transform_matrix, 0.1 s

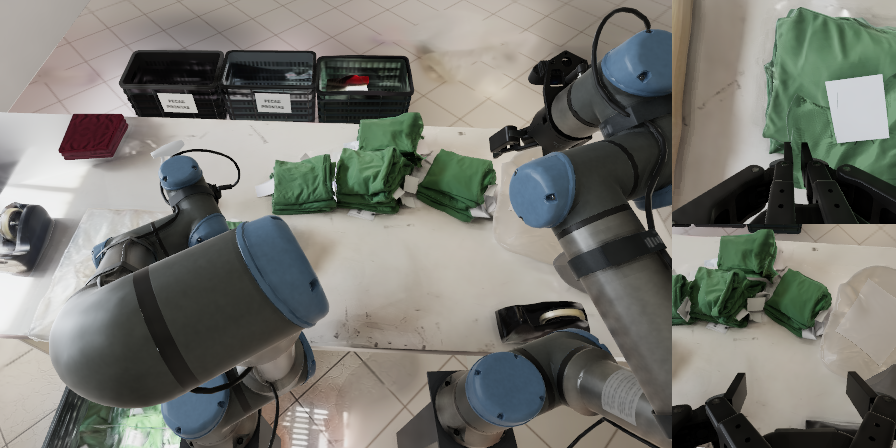R 371 -323 413, 43 0 -90, 2 -100 1, 88. L 363 310 78, 0 1 -100, 16 -99 -1, 9. Camera -145 42 953, 56 -3 -83, -4 -100 1
right matrix: 0.900 0.017 0.435 0.371 0.018 -1.000 0.002 -0.323 0.435 0.006 -0.900 0.413; gripper: 0.088
left matrix: 0.987 0.163 -0.001 0.363 0.163 -0.987 0.007 0.310 0.000 -0.007 -1.000 0.078; gripper: 0.009

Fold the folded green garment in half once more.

left matrix: 0.987 0.162 -0.015 0.364 0.163 -0.985 0.054 0.312 -0.006 -0.056 -0.998 0.088; gripper: 0.000
